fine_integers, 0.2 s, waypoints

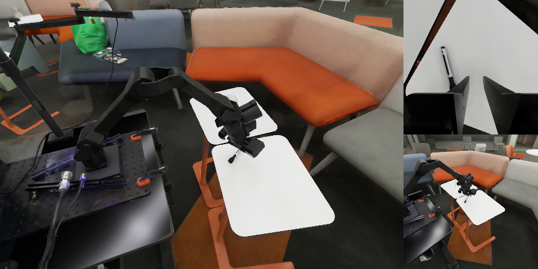R 529 -84 79, 39 -7 -92, 31 -93 20, 23. Camera 214 -534 700, 21 68 -70, 94 -34 -4
52918,-8446,7898,28980,5182,5620,2257

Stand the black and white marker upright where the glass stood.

53440,-5188,6430,29410,7726,2519,3036
